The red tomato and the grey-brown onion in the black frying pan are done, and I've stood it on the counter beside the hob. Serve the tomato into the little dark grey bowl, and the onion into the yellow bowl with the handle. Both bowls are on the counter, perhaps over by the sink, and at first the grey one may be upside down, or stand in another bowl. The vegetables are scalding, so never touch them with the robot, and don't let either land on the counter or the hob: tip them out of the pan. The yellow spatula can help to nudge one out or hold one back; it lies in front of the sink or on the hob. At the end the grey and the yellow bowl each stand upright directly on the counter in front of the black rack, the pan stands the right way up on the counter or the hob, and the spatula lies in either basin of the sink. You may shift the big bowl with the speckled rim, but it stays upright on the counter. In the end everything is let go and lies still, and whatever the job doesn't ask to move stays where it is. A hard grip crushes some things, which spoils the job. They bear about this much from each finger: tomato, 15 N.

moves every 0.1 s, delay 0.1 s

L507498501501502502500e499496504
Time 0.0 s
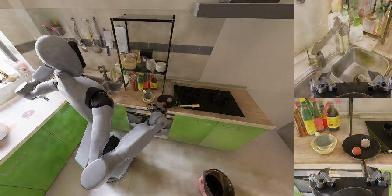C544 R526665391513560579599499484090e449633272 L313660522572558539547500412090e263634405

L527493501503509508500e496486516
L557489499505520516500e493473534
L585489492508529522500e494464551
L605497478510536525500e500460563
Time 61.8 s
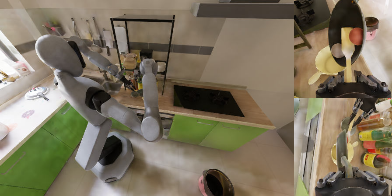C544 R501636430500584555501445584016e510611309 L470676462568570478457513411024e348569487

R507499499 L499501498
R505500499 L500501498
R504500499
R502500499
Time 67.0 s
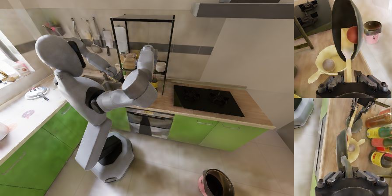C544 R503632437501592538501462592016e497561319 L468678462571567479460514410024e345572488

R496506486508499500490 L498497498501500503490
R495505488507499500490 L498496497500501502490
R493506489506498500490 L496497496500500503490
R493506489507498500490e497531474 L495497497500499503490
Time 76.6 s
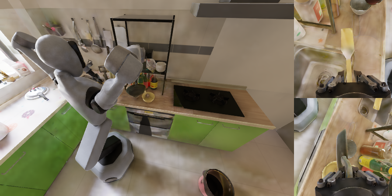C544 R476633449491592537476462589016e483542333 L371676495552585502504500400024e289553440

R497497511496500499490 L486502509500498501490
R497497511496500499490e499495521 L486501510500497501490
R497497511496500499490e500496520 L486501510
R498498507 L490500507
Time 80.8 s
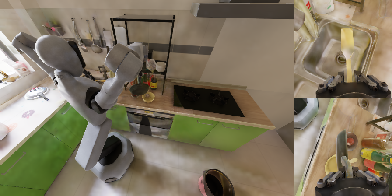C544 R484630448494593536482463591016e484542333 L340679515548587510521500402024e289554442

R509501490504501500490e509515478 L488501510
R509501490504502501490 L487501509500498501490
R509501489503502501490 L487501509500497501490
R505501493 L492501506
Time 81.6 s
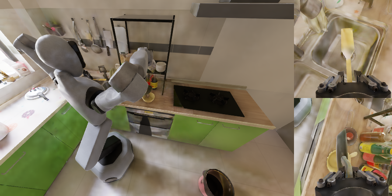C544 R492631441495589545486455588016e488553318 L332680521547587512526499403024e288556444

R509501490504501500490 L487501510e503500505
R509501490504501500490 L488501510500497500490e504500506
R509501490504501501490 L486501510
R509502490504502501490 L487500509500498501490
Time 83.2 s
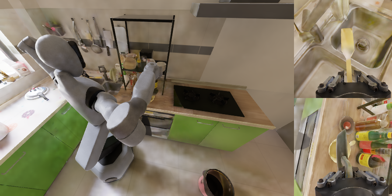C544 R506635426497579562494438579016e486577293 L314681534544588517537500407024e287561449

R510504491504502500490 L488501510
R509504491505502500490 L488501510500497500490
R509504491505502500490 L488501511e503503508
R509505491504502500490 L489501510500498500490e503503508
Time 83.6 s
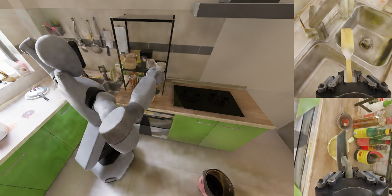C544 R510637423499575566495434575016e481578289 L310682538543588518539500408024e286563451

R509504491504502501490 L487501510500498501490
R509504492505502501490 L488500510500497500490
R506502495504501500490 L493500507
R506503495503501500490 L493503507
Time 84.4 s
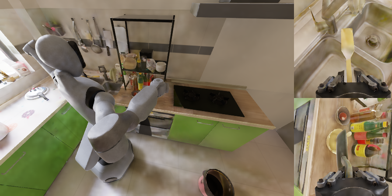C544 R517641417501567574499426567016e473579284 L302685544542589520544500410024e285568455

R509506493505502500490 L489507509500498501490
R508506493505502500490 L489507509500497500490
R510505493505502500490 L490507509
R505502496504501500490 L494504506
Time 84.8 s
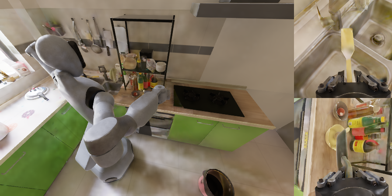C544 R521644414504563578501422563016e470581281 L298688547541589521546500411024e284572457

R505503497504501500490 L496506504
R507504496505502500490 L496510504500499501490
R509507495505502500490 L495514504
R509507495505502499490 L496514505
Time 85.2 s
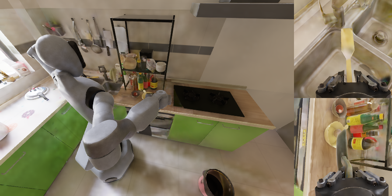C544 R524647412506559581501419559016e468582280 L296691549540589521547500412024e283575458

R508507495506502500490 L495513505500498500490
R508507495506502500490 L495513505
R509507494506503500490 L495513505
R509506495506503500490 L495513505e500509506
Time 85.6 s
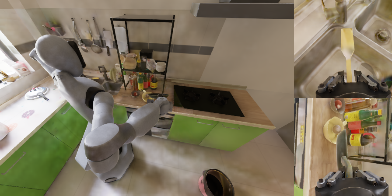C544 R528651410508553584502415553016e468585279 L294697550540589521548499412024e282580460

R508506496505502500490 L496513504e501508506
R508507496505502500490 L498514503
R507508497506502500490 L499514502
R507508497506502500490 L500514502
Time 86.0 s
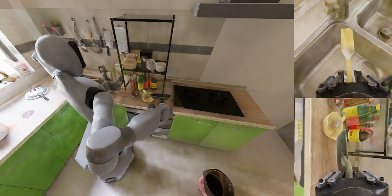C544 R532655407511548587503412548016e467587278 L293702551540589521548499412024e282584462

R505504498504501500490 L500509502
R505504499504501500490 L500509502
R506505499505501499490 L499511502
R507508497506502500490 L499514501
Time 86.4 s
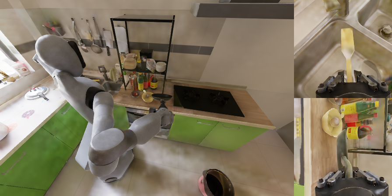C544 R535658405513543589504410543016e468589278 L293707551540589521548499412024e281588462

R508507496506502500490e505499503 L499514501
R504503499504501500490e505496503 L500509502
R503506500504501500490 L500509502
R503509500505501499490 L500511502
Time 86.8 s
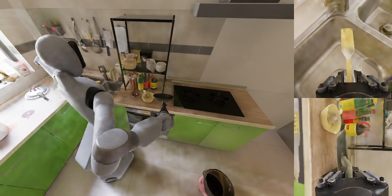C544 R538662404516538591504408538016e470590278 L293712551540589521548499412024e279593462

R504510500506502499490 L499515501
R505509500506502500490 L500515502
R504509500506502500490e511502505 L500514503e497512499
R505509500506502499490e512501506 L501513503e497512499
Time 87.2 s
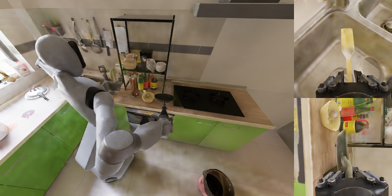C544 R540667403518532593504405532016e473592279 L292718551540589521548499412024e277599462

R504511499505501500490 L500514502
R504512499505501500490 L500514501
R503505500504501500490 L500508502
R501504502504501499490 L501507502
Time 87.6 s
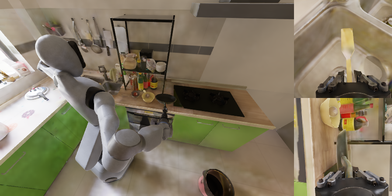C544 R542672402520527594504404526016e478594281 L292723551540589521548500412024e276606461

R501506504506501499490 L500511502e487531480
R501509505506501499490 L499515500e483557471
R501510504506501499490 L497516501e482563467
R501509503506502499490 L494517500e484565467
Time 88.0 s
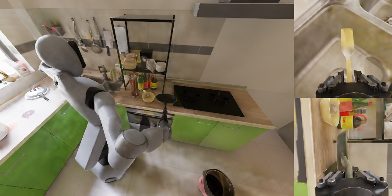C544 R543676403522521595503402521016e482596283 L294727551540589521547499412024e276609462

R501510503506502499490 L494520500e486567467
R501510503506501499490 L495521500e487570467
R501510504506501499490e520505514 L497521500e488572466
R500505503504501499490e513502510 L500512500e485568463
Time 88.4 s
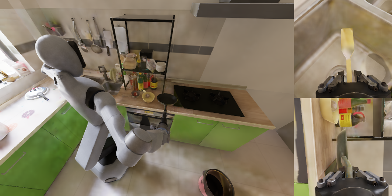C544 R544682403525513596502401513016e488600287 L292733551540589522548500412024e277613463

R499506503503501500490 L499510500e484571459
R499508503504501499490 L500513501e484576457
R499510505506501499490 L501516500e485580456
R500510505506501499490 L500516500e484584452
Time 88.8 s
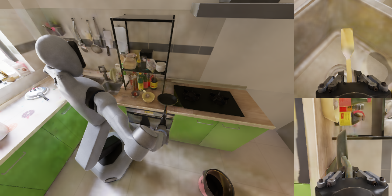C544 R544686404527509596501400509016e495602292 L293738551540589522548500413024e280615466

R500511504505501499490 L498516500e482587449
R500511504505501499490 L498516500e481590445
R500510504506501499490 L498516500e479593442
R500511504505501499490 L499516500e477595438
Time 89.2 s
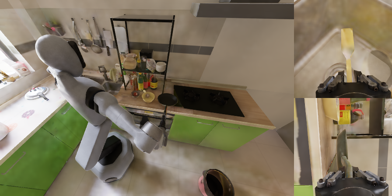C544 R545691405529502596499400503016e503607300 L293744551540589522549499413024e284617470

R499508502503500500490 L499511500e473593433
R498507501 L498510500e470594429
R499505500502501500490 L499510501e469596427
R499507501502501499490 L499512499e468597425
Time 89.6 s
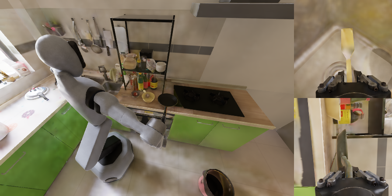C544 R545696406529499596499400500016e508610307 L293748551540589522549499413024e288619474

R498506501 L499511499e465598422
R499506501 L498510500e462598418
R499504501502500500490 L499509500e459598416
R499504501 L499508499e455597412
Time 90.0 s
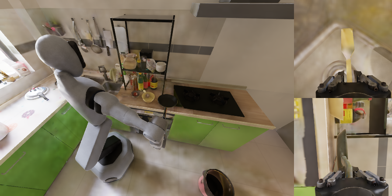C544 R545699406530498595498400499016e511613311 L293752551540589522549500413024e293622478

R498503501 L499508499e451597409
R499503500502500500490 L499507499e448596407
R500501500 L498507498e443595403
R499502501 L499506499e438594400
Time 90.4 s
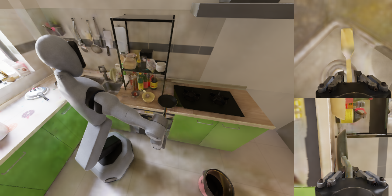C544 R545702406530497595498400498016e513615315 L292755551540589522549500413024e298624482

R499501500 L500506499e435594398
R499501501502501500490 L500506500e433594396
R499501501 L500506500e431594396
R498502501e500508500 L500506500e430594394
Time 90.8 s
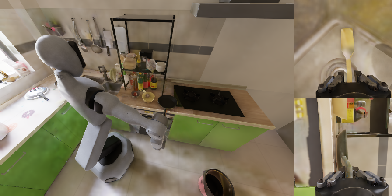C544 R545704406530497595498400497016e514617317 L292757551539589522549500413024e302625483

R499502500e499507499 L500506501e428595394
R500501500502500499490 L501507500e427595393
R500502500 L501508500e426596393
R500502500 L500507500e425596392
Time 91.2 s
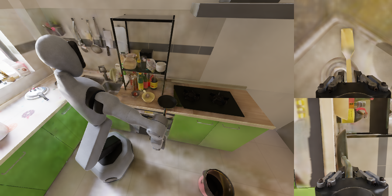C544 R545705407530495595498400496016e515619319 L292758551538590523549502413024e304626485

L500505500e422595391
L500504500e421594390
L500504500e421594390
L500504500e421594390
L500503501e421594390
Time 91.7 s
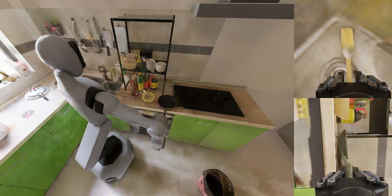C544 R545705407530495595497400495016e515620320 L292759551537590523549502413024e305627485

L499503501e420594390
L499503501e420594389
L499503501e420594389
L499503501e420594389
L499503501e420594389
L499503501e420594389
L499503501e420594389
L499503501e420594389
R500500500500500500540 L500500500500500500528
R500500500500500500540 L500500500500500500528
R499501500500500500540 L500500500500500500524
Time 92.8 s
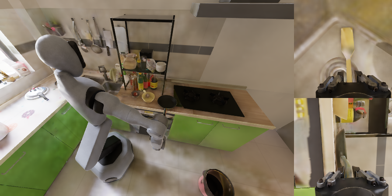C544 R545705407531494595497400494031e515620320 L293759551538590523549502413035e305627485

R498502500500500500524 L500500500500500500507
R498503500499500501511
R499503501499499501505
hold
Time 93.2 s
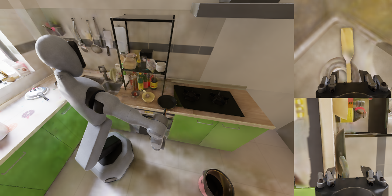C544 R545705407531494595498400495064e515620320 L293759551538590523549502413050e305627485

hold
hold
hold
R498500494500501500500 L500494500
R496500489500502500500 L499488500
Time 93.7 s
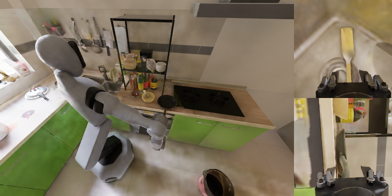C544 R545705407530494595498400495065e515620319 L293759551537590523549502413050e305626485

R495500484499503500500 L499484501
R496501483499503501500 L498484500
R496500484499503501500 L499484499
R495500484499503501500 L499484499
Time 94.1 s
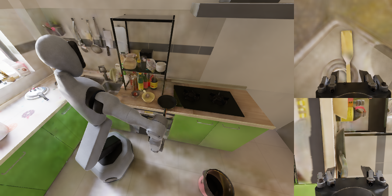C544 R544705402533495594497400495065e514619318 L292753551537590523549502413050e304620486

R496500484500504501500 L499484500
R496501484499503500500 L500485500
R497501490e496499492 L499490500
R497500490500502500500 L499491499
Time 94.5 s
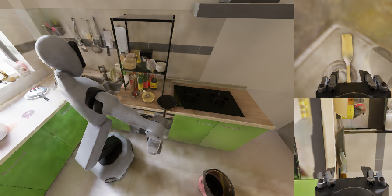C544 R542705396537496593497400496065e513618316 L292748551537590523549502413050e302614485

R497500490500503501500 L499490499
R497501489 L499488500
R498500489499502500500 L499489500
R498500489 L499491500
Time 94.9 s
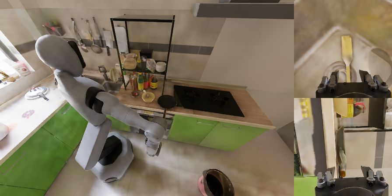C544 R541705393539496592498400497065e512617314 L292744550537590523549502413050e301610485

R498500491500502501500 L499492500
R498500492 L499492500
R498501492 L499493499
R499501492499502500500 L499494499
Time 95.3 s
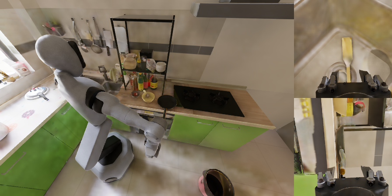C544 R540704390541496591498400496065e512617313 L292741550537590523549502413050e300607484

R499501493 L499495499
R498500494 L499495499
R499500493 L499495499
R499500493499501500500 L499495500
